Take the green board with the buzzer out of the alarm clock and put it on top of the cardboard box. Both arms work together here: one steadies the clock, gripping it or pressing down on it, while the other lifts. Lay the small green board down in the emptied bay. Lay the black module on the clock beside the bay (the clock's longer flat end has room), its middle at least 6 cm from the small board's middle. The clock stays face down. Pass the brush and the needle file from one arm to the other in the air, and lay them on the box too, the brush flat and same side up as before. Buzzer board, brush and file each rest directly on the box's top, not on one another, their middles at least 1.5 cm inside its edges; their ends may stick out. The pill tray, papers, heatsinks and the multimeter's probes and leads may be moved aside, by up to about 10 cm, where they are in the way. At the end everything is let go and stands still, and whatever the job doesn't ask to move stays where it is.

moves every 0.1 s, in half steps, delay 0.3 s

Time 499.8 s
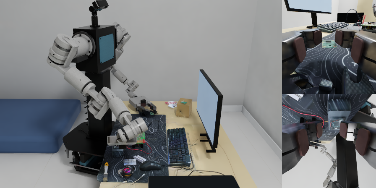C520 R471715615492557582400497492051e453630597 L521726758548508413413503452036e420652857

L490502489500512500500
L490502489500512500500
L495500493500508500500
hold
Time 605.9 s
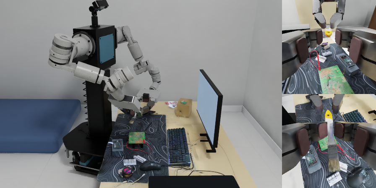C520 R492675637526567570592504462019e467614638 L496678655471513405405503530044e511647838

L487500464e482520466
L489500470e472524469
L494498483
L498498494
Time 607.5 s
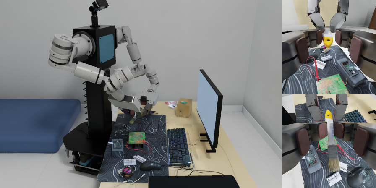C520 R492675637526567570592504462019e467614638 L493678644470513405405503530044e506653827

hold
hold
hold
hold
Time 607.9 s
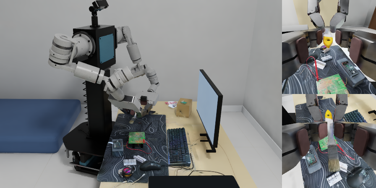C520 R492675637526567570592504462019e467614638 L493678644470513405405503530045e506653827

hold
hold
hold
hold
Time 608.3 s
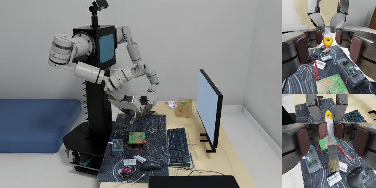C520 R492675637526567570592504462019e467614638 L493678644470513405405503530044e506653827

hold
hold
hold
hold
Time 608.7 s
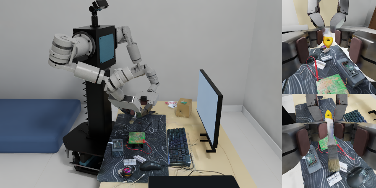C520 R492675637526567570592504462019e467614638 L493678644470513405405503530044e506653827

hold
hold
hold
hold
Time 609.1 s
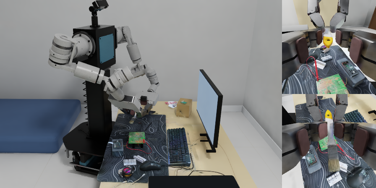C520 R492675637526567570592504462019e467614638 L493678644470513405405503530044e506653827

hold
hold
hold
hold
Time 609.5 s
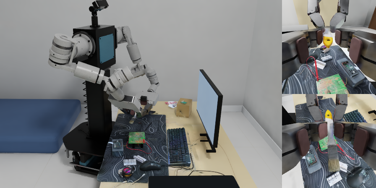C520 R492675637526567570592504462019e467614638 L493678644470513405405503530044e506653827

hold
hold
hold
hold
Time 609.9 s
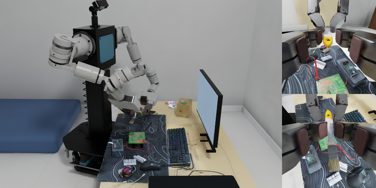C520 R492675637526567570592504462019e467614638 L493678644470513405405503530045e506653827

hold
hold
hold
hold
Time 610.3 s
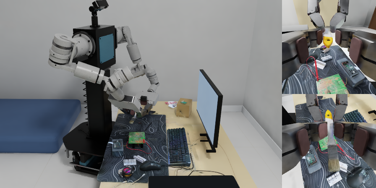C520 R492675637526567570592504462019e467614638 L493678644470513405405503530044e506653827

hold
L500498500502500499496
L502498499502500499495
L502498499500500500496e479514495
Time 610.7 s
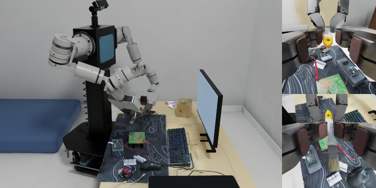C520 R492675637526567570592504462019e467614638 L493678644470513405405503530045e506653827

L504498499500500500493e472520493
L503496497501500502496
L501498497500500500495
hold
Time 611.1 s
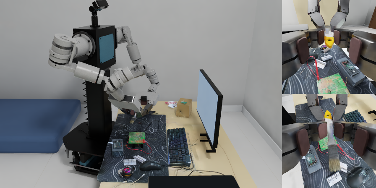C520 R492675637526567570593504462019e467614638 L493678644470514406405503530033e505654826

Le481512494
L499498498500500500496e476514493
L501498496
hold
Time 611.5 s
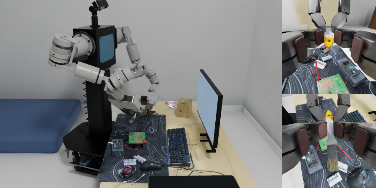C520 R492675637526566570593504462019e467614638 L493678644470514406405503530026e503655825

hold
hold
hold
hold
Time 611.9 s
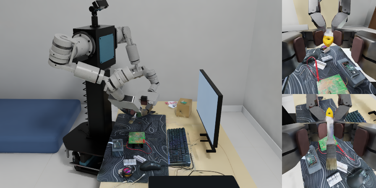C520 R492675637526566570593504462019e467614638 L493677643470513405405503530021e501656825

hold
hold
hold
R500500500500502500525
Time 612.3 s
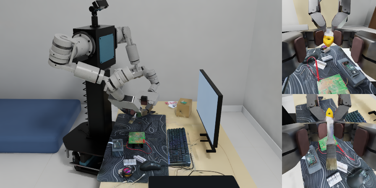C520 R492675637526566570593504462019e467614638 L493677643470513405405503530022e501657824

R501500497500502500525
R499500498500500500515
R499500498500500500505e490522497
Re488524496 Le482510498
R497504497 Le480512497
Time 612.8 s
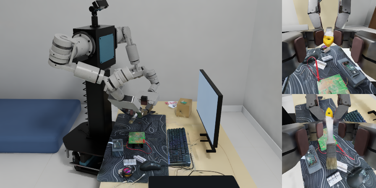C520 R492675637526566570592503462046e467614638 L493677643470513405405503530022e500657824

R495500485
R491498474
R495500479e492520477 Le489506500
R490500465 L503500516
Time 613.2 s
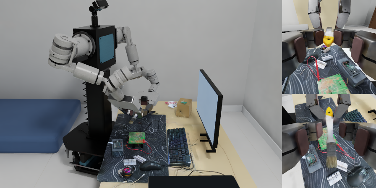C520 R491675635526567570592504462050e466617637 L494678643470513405405503530022e498658824

R490502472e491518469 L503500516e492502513
R495502487e490520484 L503504508e496502506
R488500472 L505502515
R488500472e489520470 L505500515e496500512
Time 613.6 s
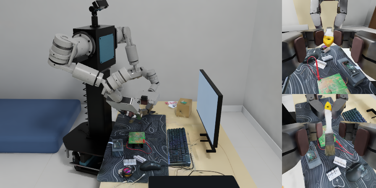C520 R490675630527567570592503461050e466619631 L494677644470513405405503530022e498658825

R491502474 L513502544
R493502486e490518482 L511502538e495498534
R491500480 L518508553
R491502486 L526506576500498500500
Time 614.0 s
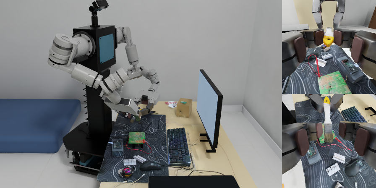C520 R489675625527566570592503461050e465621625 L495677648470513405405503530022e497658828

R494502496 L538510591500494500500
R496502501 L546514596498490501500
L556516599498486501500
L562520597498482501500e454488582
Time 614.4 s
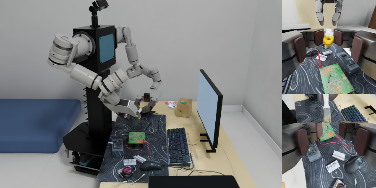C520 R488675621527567569592503460050e464622622 L499678661471513405404503529022e495657839

L563520595496482501500
L562522597496482501500
L563520596498480501500
L562520597498480501500
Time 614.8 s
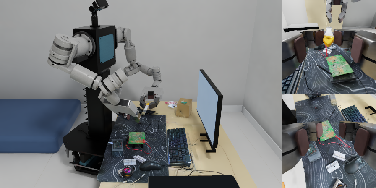C520 R488675622527567569592503461050e463623622 L511680681481510402402503519022e487655855

L560518598498482501500
L560520598498482501500e450486539
L558520598498480501500
L556522599499480503500
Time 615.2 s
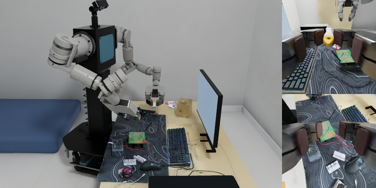C520 R488675622527567570592503461050e463623622 L525683700495507400400503505022e475653865

L554520600501482502500
L552520600500482500500
L553520602500480500500
L551520603503480501500
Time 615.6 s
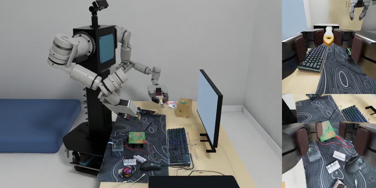C520 R488675622527567570592503461050e463623622 L537686720509506401400502491022e465651872

L548518602503482501500
L546518602502482499500
L547518604502480499500
L545520605503480501500
